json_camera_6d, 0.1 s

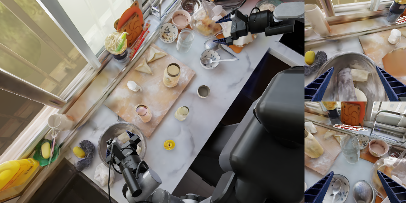R 321 -354 942, -81 -4 59, 20 -96 20, 103. L -159 171 859, -47 -50 73, 78 -61 9, 103. Camera 1039, 0 -21 -98
{"right": {"position": [0.321, -0.354, 0.942], "rotation": [-0.559, -0.273, -0.783, 0.196, -0.961, 0.195], "gripper": 0.103}, "left": {"position": [-0.159, 0.171, 0.859], "rotation": [-0.404, -0.613, -0.679, 0.785, -0.614, 0.087], "gripper": 0.103}}

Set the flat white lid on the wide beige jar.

{"right": {"position": [0.321, -0.354, 0.942], "rotation": [-0.559, -0.273, -0.783, 0.196, -0.961, 0.195], "gripper": 0.103}, "left": {"position": [-0.157, 0.164, 0.853], "rotation": [-0.400, -0.630, -0.666, 0.794, -0.601, 0.092], "gripper": 0.103}}
